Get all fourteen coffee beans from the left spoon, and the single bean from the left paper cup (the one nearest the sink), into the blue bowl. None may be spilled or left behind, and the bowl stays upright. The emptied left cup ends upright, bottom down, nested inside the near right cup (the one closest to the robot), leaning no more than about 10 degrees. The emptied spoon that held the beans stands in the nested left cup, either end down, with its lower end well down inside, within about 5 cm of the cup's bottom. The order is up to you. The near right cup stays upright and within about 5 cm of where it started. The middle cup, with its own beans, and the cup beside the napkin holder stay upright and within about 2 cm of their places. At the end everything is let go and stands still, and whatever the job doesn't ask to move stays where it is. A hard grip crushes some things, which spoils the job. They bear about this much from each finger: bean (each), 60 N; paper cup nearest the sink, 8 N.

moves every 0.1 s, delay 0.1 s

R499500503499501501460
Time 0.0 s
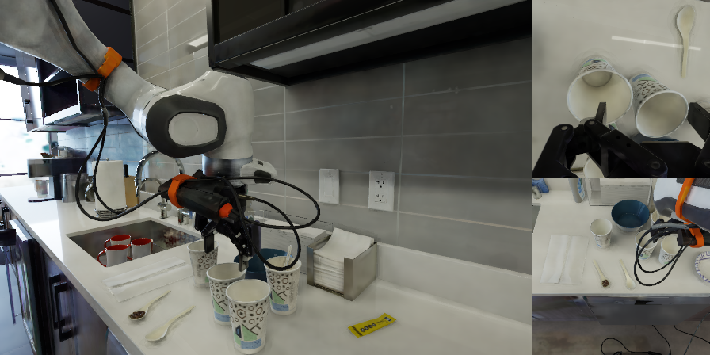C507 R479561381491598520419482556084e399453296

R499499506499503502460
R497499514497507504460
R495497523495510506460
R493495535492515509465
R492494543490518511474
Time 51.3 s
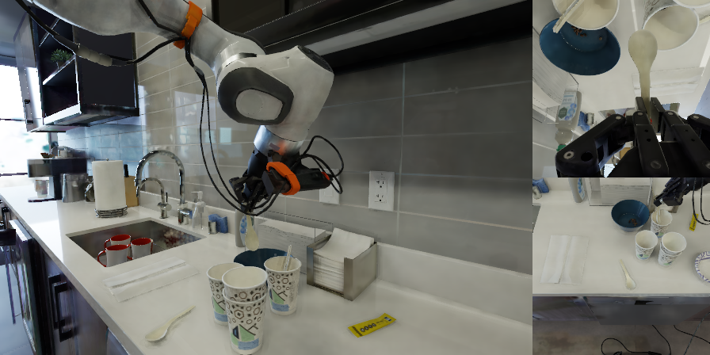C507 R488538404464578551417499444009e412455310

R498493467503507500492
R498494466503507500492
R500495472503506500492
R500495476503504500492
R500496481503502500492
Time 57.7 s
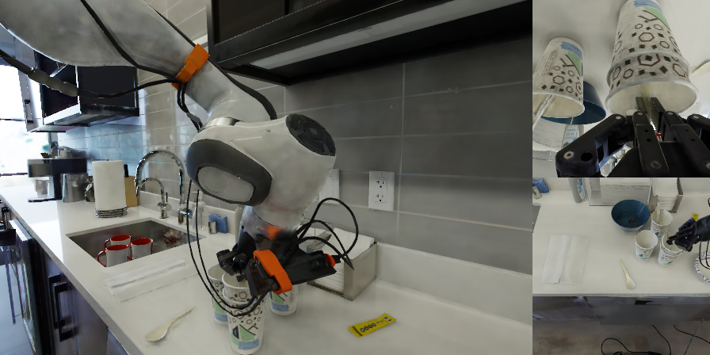C507 R487567382470577556412499453008e411454306

R499497500
R499497500
R499497500
R499498500
R499499500
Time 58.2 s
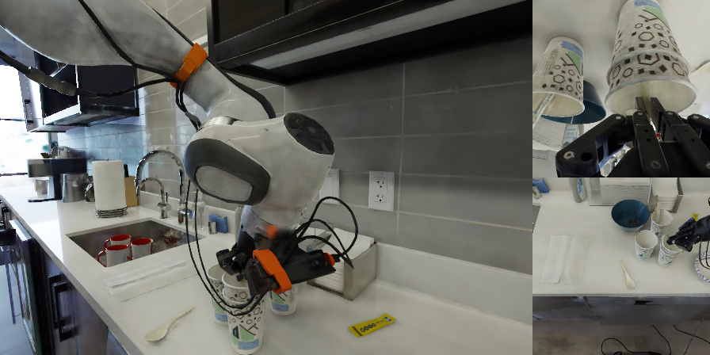C507 R487567382470577557412500453008e411454306

hold
hold
R500501500500500500514
R500501500500500500514
R500501500500500500513
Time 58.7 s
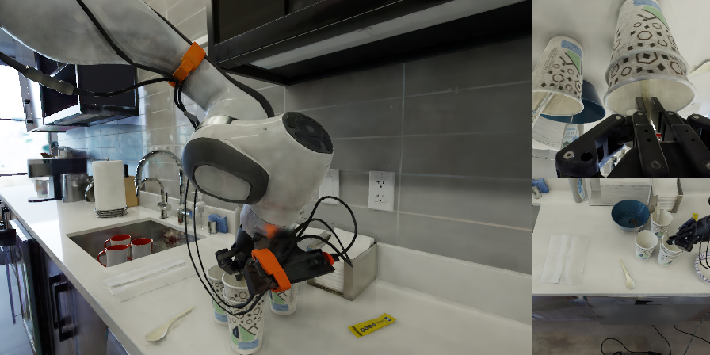C507 R487566382470577557412500453012e410454306

R500501500500500500506
hold
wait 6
R501494499499500500500
R502488498498500499500
R503472495494500497500
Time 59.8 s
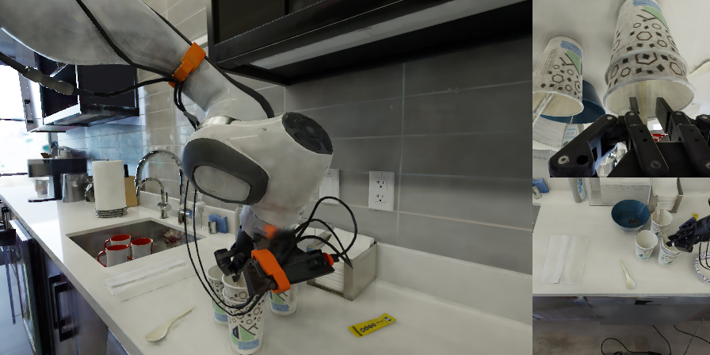C507 R487566382470577557411500453022e410454305

R504457492490500495500
R501446494485500493500
R495440499481500493500
R486451507479501492511
R482464513479501493511
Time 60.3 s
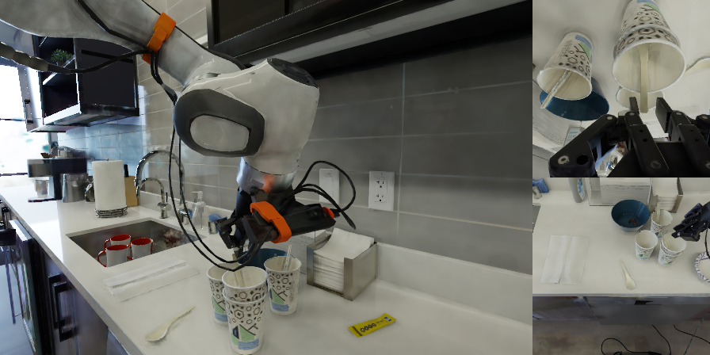C507 R488552381478586547412503453023e402453302

R482479513481501494509
R486489511484502496500
R491495508486502497500
R496497506488503497500
R498497504490503498500
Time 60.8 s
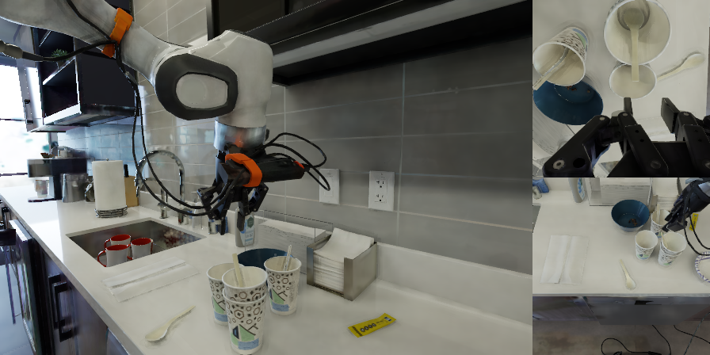C507 R481545387485594530413502451034e394453301

R499496504491503498500
R500496503492502498500
R500496503492502498500
R499496504492502498500
R500497504492502498500
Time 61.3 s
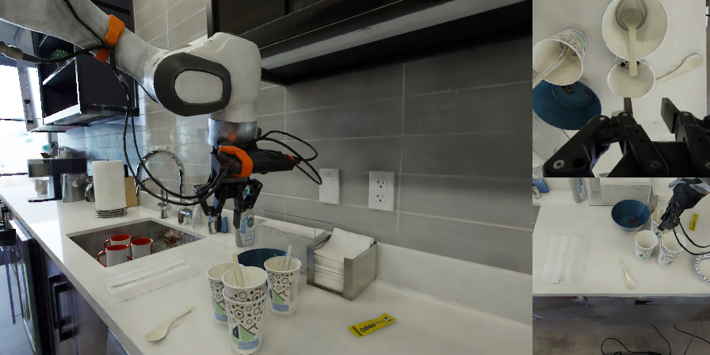C507 R479544390489596524413502451034e394453302

R501497502494502499500
R503498500495503500500
R504498498496503500500
R505498497496503500500
R505498497496502500500
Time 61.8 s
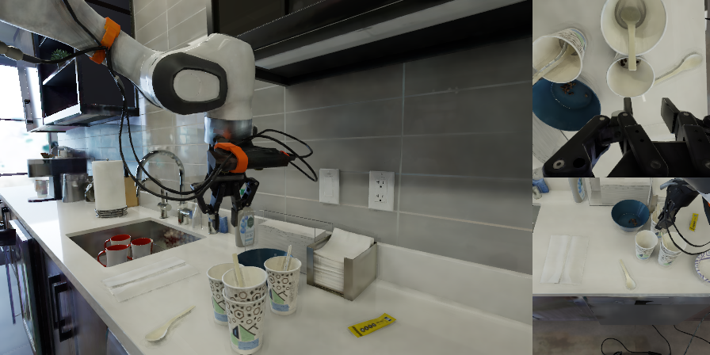C507 R478544391490597522413502452034e393453302

R505498497496502500500
R504499498496502501500
R502500499497501501500
hold
hold
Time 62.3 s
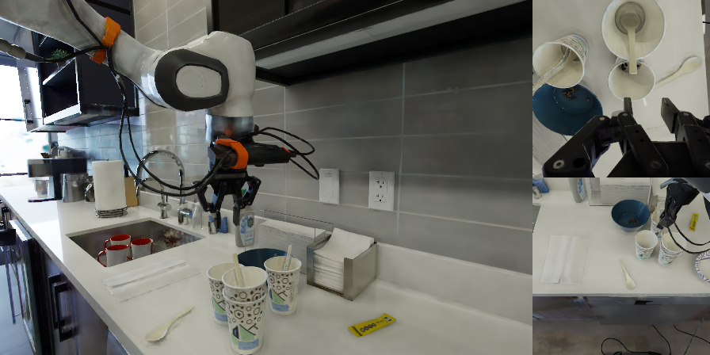C507 R479543391491598519412501453034e394453303

hold
hold
hold
hold
hold
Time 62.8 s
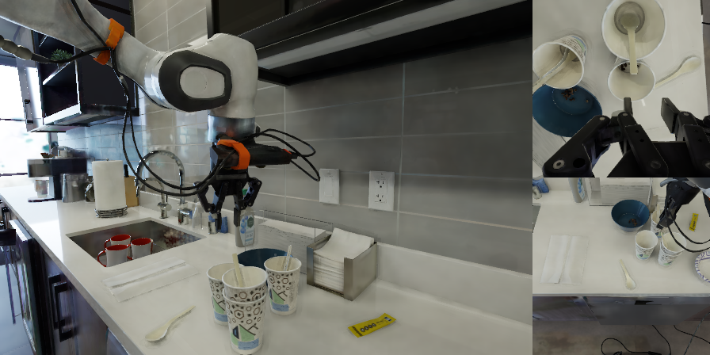C507 R479544391490598518412500453034e395453303

hold
hold
hold
hold
hold
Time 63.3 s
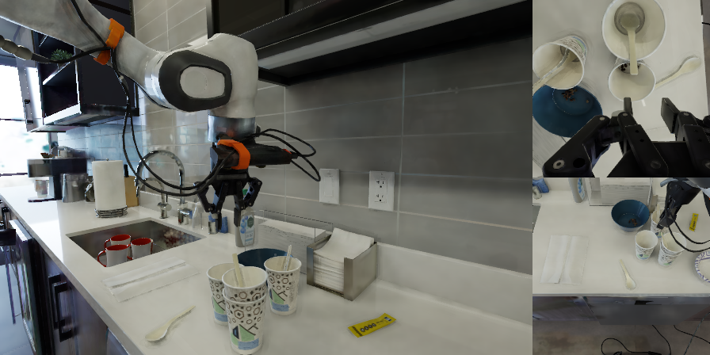C507 R480544391491598518412500453034e395453303

hold
hold
hold
hold
hold
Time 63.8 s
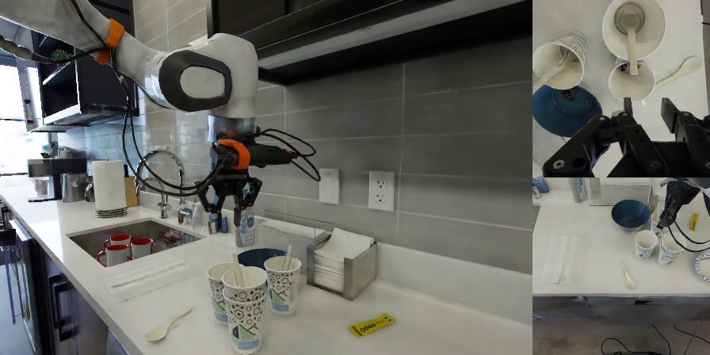C507 R480544391491598518412500453034e395453303

done
